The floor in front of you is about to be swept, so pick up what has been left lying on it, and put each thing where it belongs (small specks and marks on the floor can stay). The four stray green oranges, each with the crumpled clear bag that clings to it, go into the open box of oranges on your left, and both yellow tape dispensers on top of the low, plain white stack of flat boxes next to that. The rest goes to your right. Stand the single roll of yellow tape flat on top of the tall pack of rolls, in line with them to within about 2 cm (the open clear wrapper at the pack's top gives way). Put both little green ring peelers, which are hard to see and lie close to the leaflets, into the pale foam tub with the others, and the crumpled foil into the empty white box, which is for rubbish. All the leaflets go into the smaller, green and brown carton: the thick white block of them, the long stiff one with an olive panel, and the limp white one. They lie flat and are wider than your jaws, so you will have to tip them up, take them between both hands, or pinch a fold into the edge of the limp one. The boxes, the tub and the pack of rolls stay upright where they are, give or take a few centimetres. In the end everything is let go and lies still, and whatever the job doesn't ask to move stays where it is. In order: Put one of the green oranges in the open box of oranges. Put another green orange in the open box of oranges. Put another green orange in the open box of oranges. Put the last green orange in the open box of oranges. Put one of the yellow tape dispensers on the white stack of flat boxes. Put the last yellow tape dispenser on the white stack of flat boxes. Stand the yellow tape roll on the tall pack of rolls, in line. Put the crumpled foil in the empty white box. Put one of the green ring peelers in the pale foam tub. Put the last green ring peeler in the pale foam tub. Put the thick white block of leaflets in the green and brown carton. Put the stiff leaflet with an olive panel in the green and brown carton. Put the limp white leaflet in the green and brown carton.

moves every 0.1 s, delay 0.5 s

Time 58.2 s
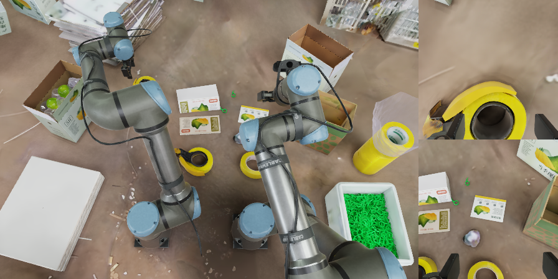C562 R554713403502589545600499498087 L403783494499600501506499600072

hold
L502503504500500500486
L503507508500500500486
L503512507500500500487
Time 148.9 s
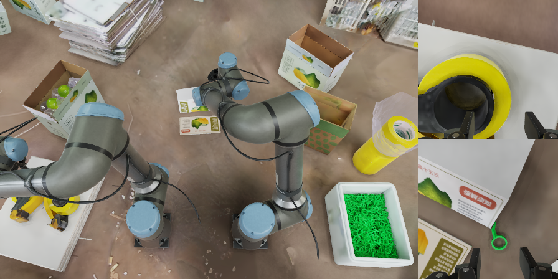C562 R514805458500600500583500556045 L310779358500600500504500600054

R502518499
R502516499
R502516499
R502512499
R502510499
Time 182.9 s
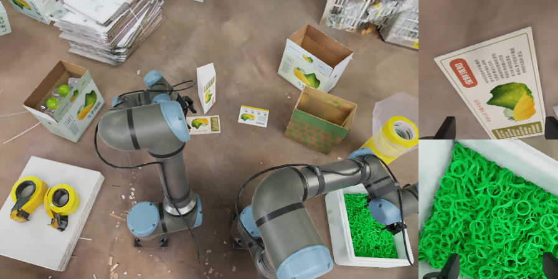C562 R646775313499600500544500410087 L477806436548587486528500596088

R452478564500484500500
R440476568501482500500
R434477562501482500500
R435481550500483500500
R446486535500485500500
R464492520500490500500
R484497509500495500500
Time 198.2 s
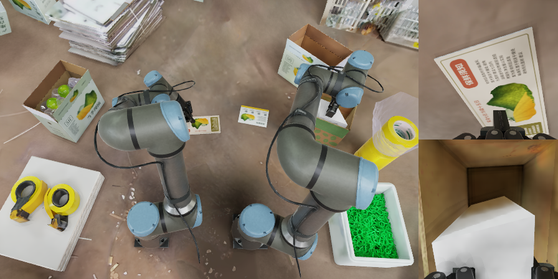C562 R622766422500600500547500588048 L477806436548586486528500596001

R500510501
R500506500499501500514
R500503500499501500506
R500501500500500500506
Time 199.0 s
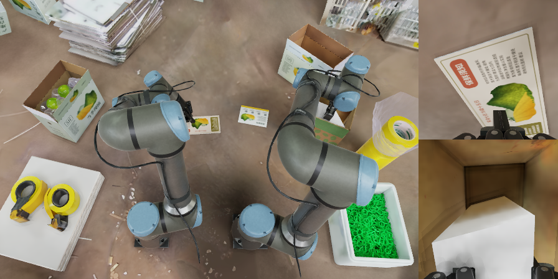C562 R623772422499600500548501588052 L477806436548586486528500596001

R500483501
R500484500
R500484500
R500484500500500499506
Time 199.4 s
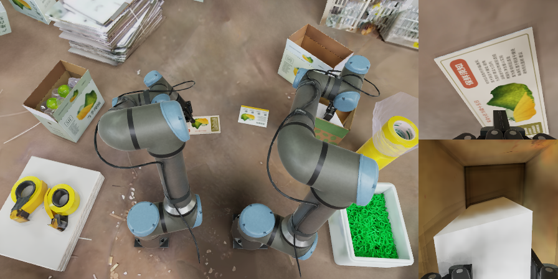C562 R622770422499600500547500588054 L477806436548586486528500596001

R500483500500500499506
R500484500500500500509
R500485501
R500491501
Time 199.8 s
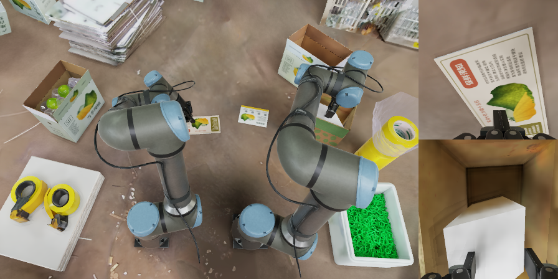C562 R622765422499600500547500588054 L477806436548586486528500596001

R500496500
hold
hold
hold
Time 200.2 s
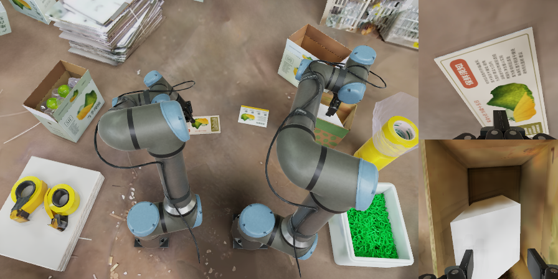C562 R622759422500600500547500588063 L477806436548586486528500596001

hold
R497500501500501500500
R487498506500504500500
R472496512500507500500
R457494518501510500500
R447493519501511501500
R440492520501513501500
R437492518500514501500
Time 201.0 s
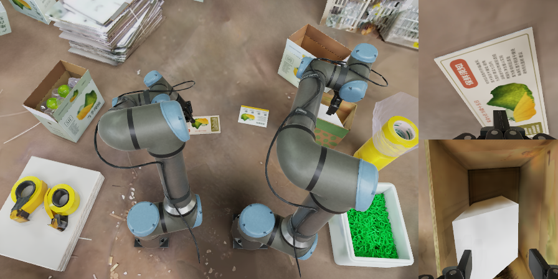C562 R621758423500600500549500587063 L477806436548586486528500596001

R437492515500514501500
R441493511500513501500
R448494507501511501500
R459496505500509501500
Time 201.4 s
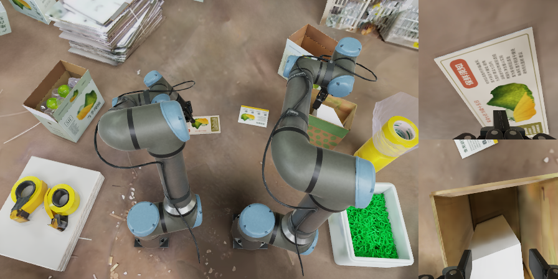C562 R604756430499600501560500580063 L477806436548586486528500596001

R474497503500506501500
R489499501
R497499500
hold
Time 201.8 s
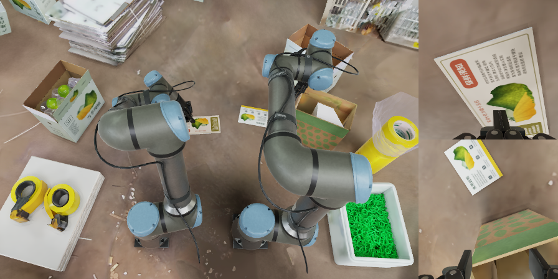C562 R583753435498600502573500568063 L477806436548586486528500596001

hold
hold
R497502502
R490508506500502500500
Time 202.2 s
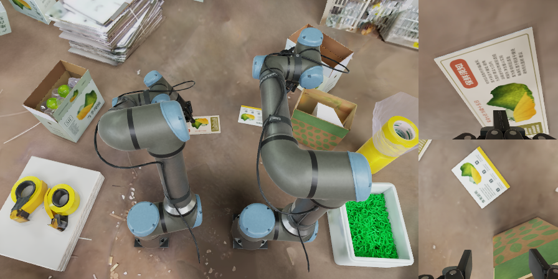C562 R576752435497600502576501565063 L477806436548586486528500596001

R479517511500505501500
R467527515500509501500
R456534518500511501500
R447540519499513501500
R440545517499514501500
R434549513498515502500
R431551509499516502500
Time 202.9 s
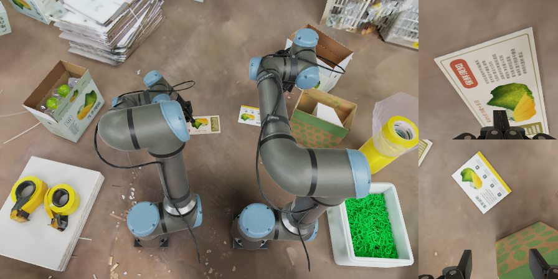C562 R570757438497600502580501560063 L477806436548586486528500596001

R429552504498516502500
R430551498498516501500
R432549493497516501500
R437545489498515501500
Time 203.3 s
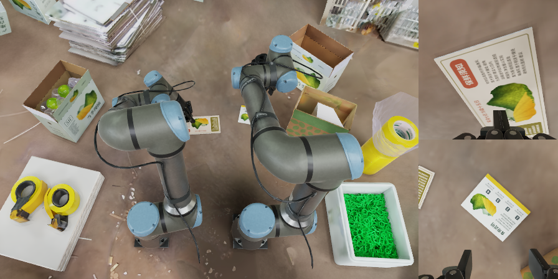C562 R550772445496600503589502546063 L477806436548586486528500596001

R443541486498514501500
R451536484498512501500
R460530485498510500500
R471522488498507500500
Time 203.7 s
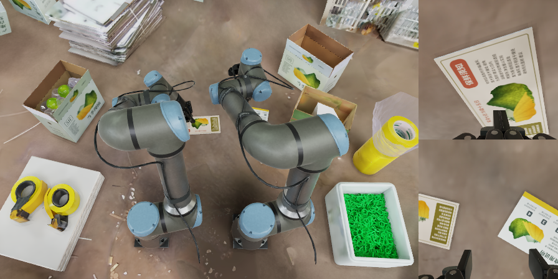C562 R524790445494600501596505526063 L477806436548586486528500596001

R482514492499504500500
R493507496
R498503499
hold
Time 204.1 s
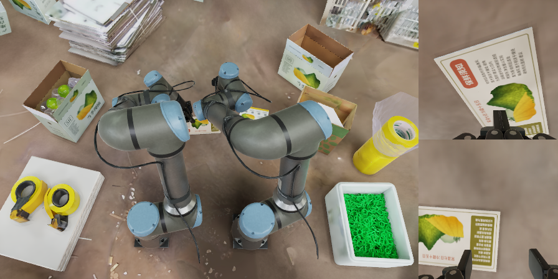C562 R505803441493600500599507510063 L477806436548586486528500596001

hold
hold
hold
hold
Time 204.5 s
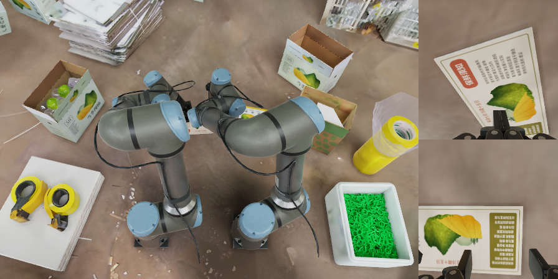C562 R501806439493600500600507507063 L477806436548586486528500596001

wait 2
R500505500 L501504500
R500508500 L501508500
R500509500 L501510499
R501508499 L502509499
R501508499 L502509499
R501508499 L502509500
R500507500 L501508500
R501507500 L502506500
R501507499 L502506499
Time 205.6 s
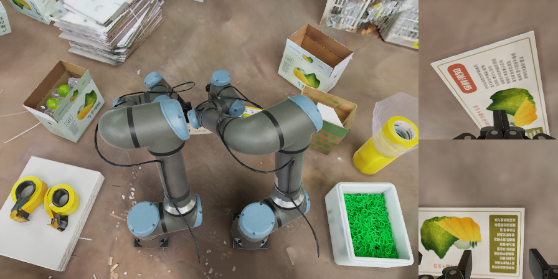C562 R501809439493600500600507507063 L477809436548587486528500596001

R501506499 L502506499500501500500
R501506499 L501506499
R501505500 L501505500
R501504500 L501503500
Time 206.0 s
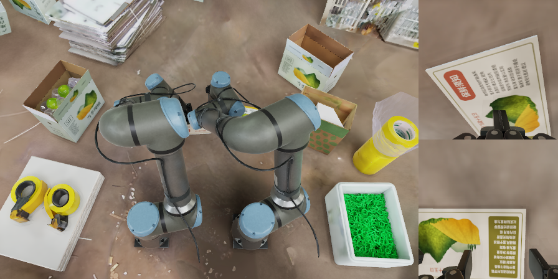C562 R501811439493600500600507507063 L477812437548587486528500596001

R501503500 L501502500
R501503500 L500502500
R501504500 L500503500
R501504499 L500503500
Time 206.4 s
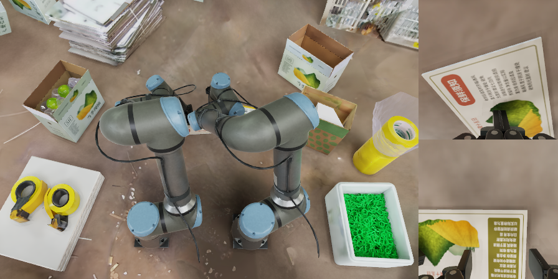C562 R501813439493600500600507507063 L478814436548587486529500596001

R501504499 L500502499
R501503499 L500502499
R501503500 L500502499
R501503500 L500502499
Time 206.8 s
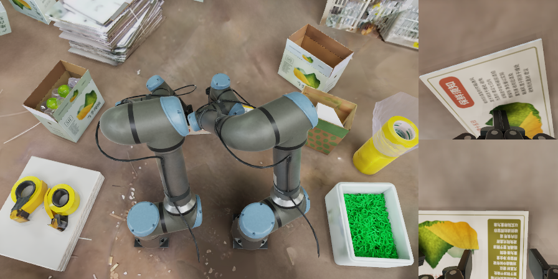C562 R501814439493600500600507507063 L478814437548587486529500596001

R501503500 L500502499
R501503499 L500502499
R501503499 L500502499
R501503499 L500502499
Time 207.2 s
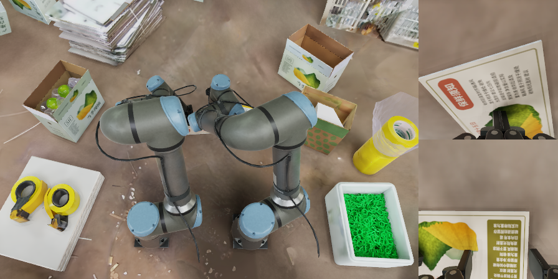C562 R501815439493600500600507507063 L478815437548587486529500596001

R501503500 L500502499
R501503500 L500502499
R501502500 L500502499
R501501499 L500502499
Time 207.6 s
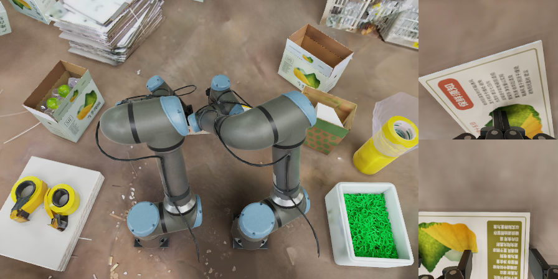C562 R501816439493600500600507507063 L478815437548587486529499596001

L500502499
L500502499
L500502499
L500502499
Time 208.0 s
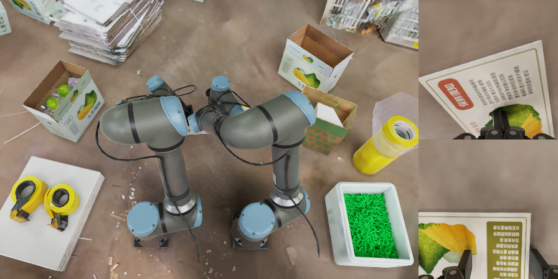C562 R501817439493600500600507507063 L478815437548587486529499596001

L500502499
L500502499
L500502499
L500502499
L500502499
L500502499
L500502499
R501501499 L500502499
R501502499 L500502499
R501502499 L500502499
R501502499 L500502499
R500500500 L500502499
R500500500 L500502499
L500502499
L500502499
L500502499
L500502499
L500502499
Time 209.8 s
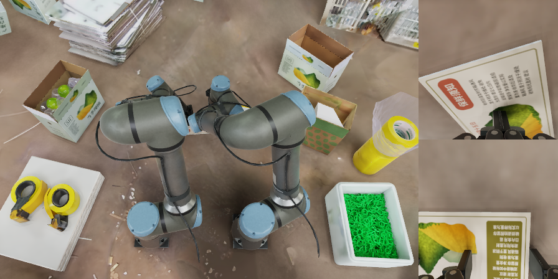C562 R501817439493600500600507507063 L478815437548587486529499596001

L500502499
L500502499
L500502499
L500502499
R500495500 L500497499
R500490500 L500492499
R500485500 L500487499
R499484501 L500484501
R499485501 L500485501
R499487501 L500485501
R500492501 L500491501
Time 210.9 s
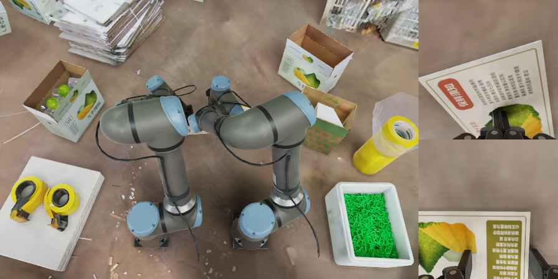C562 R501815438493600499600507507063 L478814436548586485529500596001

R500496501 L500495501
hold
hold
R500503501 L500502501
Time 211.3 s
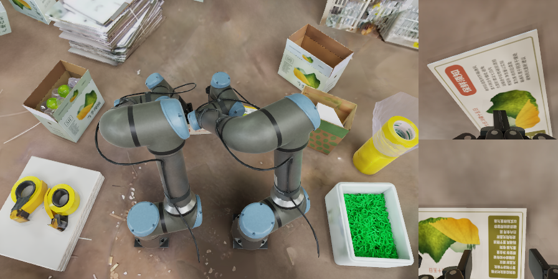C562 R501810438493600499600507507063 L478809436548586485529500596001

R500506501 L500505501
R501508500 L500507500
R501507499 L500506499
R501507499 L500506498
R501507500 L500506499
R501508499 L500506499
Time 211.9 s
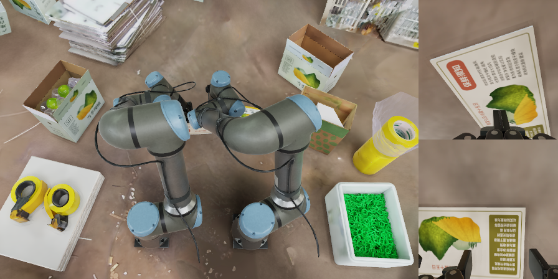C562 R501810439493600500599507507063 L478808437548587486529499596001

R502507499 L500506499
R502507499 L500506499
R501505499 L500505499
R501505499 L500504499
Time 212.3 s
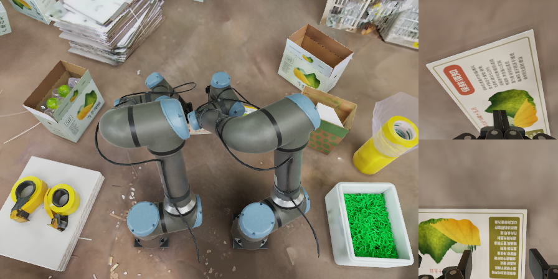C562 R501812439493600500599507507063 L478810437548587486529499596001

R501505499 L500504499
R501506499 L500504498
R501505499 L500504498
R501505499 L500504498
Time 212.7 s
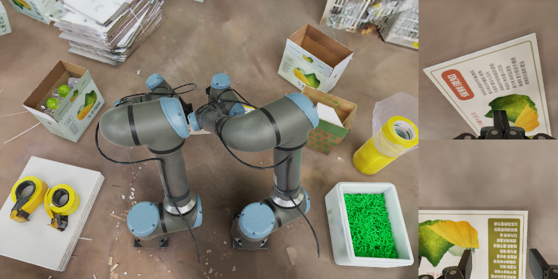C562 R501813439493600500599507507063 L478812437548587486529499596001

R501505499 L500504499
R501505499 L500504499
R501504499 L500504499
R501504499 L500504499
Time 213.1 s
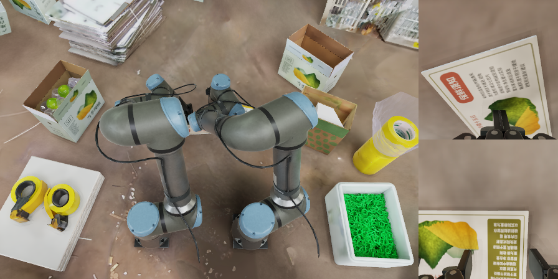C562 R501814439493600500599507507063 L478813436548587486529500596001

R501505499 L500504499
R501505499 L500504499
R501505500 L500504499
R501505500 L500504499
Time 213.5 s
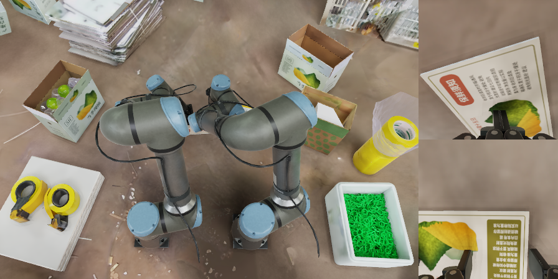C562 R501815439493600500599507507063 L478814437548587486529499596001

R501504499 L500503499
R501502500 L500502499
R501502499 L500502499
L500502499
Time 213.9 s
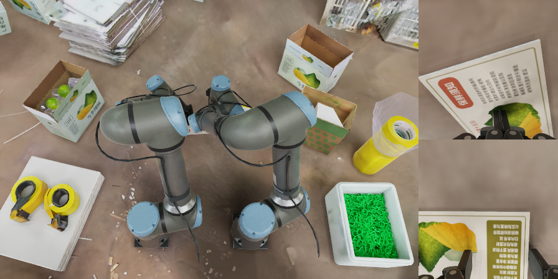C562 R501816439493600500599507507063 L478814437548587486529499596001

L500502499
L500502499
L500502499
L500502499
L500502499
L500502499
L500502499
L500502499
L500502499
R501500499 L500500499
L500499499
R499500499
R498500499
R496500499
R495500499
R496500499 L500501499
R498500500 L500503500
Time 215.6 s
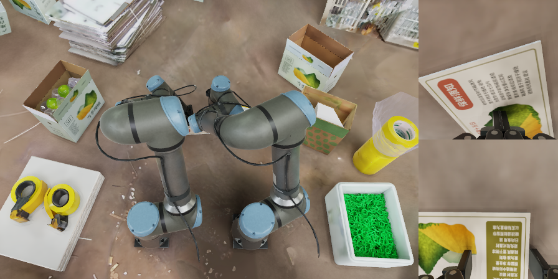C562 R501817439493600500599507507063 L478815436548587486529500596001

L500503500
L500502500
R498499500
R498499500
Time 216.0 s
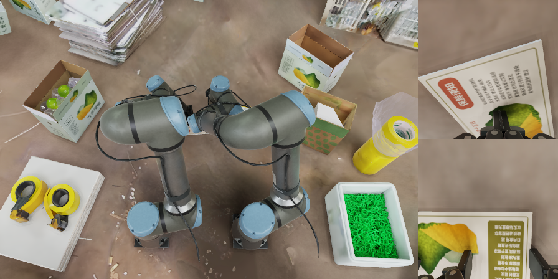C562 R500817438493600500600507507063 L478814436548587486529500596001

R497498500
R497497500
R497495500
R497492500
R499493500
R501495500
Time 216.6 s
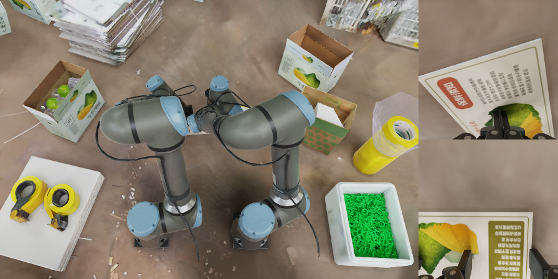C562 R500817438493600499600507507064 L478815436548587486529500596001

R504499501 L500500500
R506501501 L500499500
R505504501
R503507499
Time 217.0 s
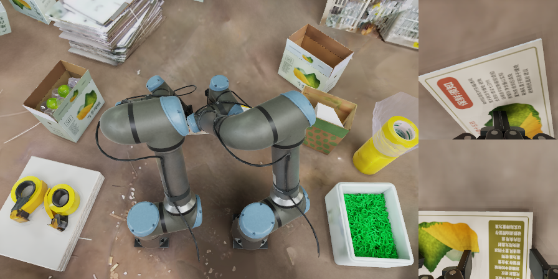C562 R500815438494600499600506507064 L478815436548587486529500596001

R499505499
R497503499
R494500499
R494500500
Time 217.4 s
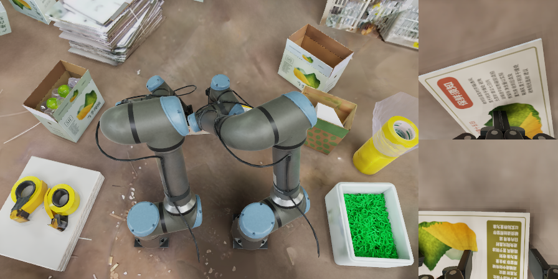C562 R501815439493600500599507507063 L478815436548587486529500596001

R496500500 L500501500
L500503500
R500500500 L500503500
L501503499
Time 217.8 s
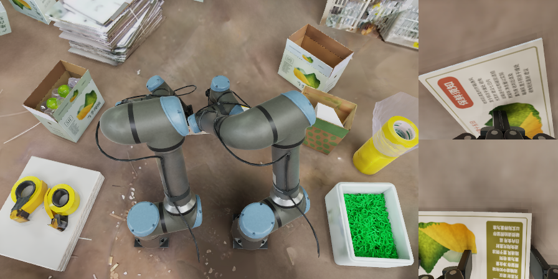C562 R500817438493600499600507507063 L478815436548587486529500596001

R499497500499501503500 L501502499
R498494500499501506500 L501502499
R497489500499500511500 L500502499
R496485500500500515500 L500502499
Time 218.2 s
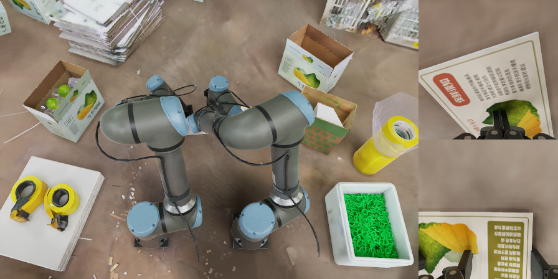C562 R499817438493600500600507507063 L478815437548587486529499596001

R496482500499500518500 L500502499
R496481500499500519500 L501502499
R498482500499499519488 L501502499
R501483500499500520488 L501502499
